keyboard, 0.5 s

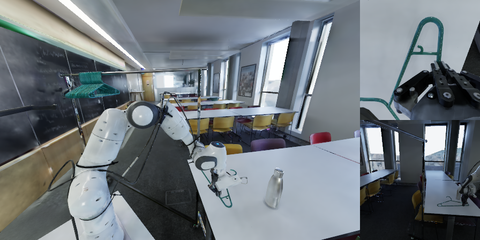R 214 646 573, 8 100 1, -96 8 -28, 8. Camera 732, -1 28 96, 100 3 0

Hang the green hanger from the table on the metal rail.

> a46 r86 w48 i1 e4 l15 x8
